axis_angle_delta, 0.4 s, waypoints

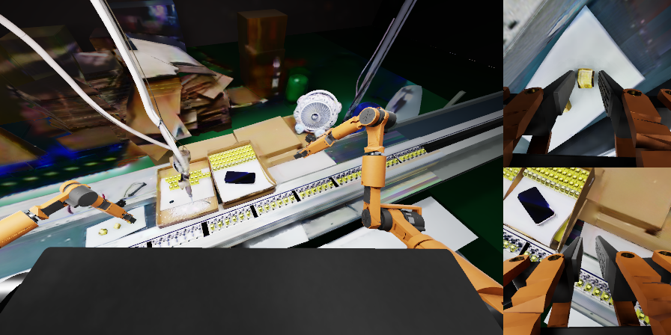R 584 -219 339, 32 38 -87, 76 -65 0, 18. L 367 590 104, 6 -1 -100, -31 -95 -1, 33. Base. Camera 55 -2 921, 61 0 -79, 0 -100 1

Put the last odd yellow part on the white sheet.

right position: 0.0 0.0 0.0; gripper: 1.9
left position: -0.1 -0.4 0.5; rotation: -0.38 0.16 -0.91 0.6; gripper: 3.6
base: 0.0 0.0 0.0
